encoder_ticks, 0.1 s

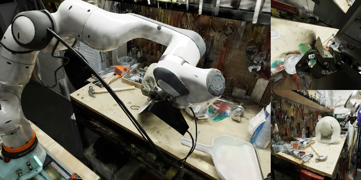R joints -23 30 -49 -90 53 74 -90, 402 -404 207, 30 64 -71, -30 77 57, 56. Camera -127 -695 693, 65 49 -58, 60 -80 0
1782,2387,1491,1027,2647,2887,1028,56

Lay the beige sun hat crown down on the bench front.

1754,2404,1512,1059,2686,2853,1026,55
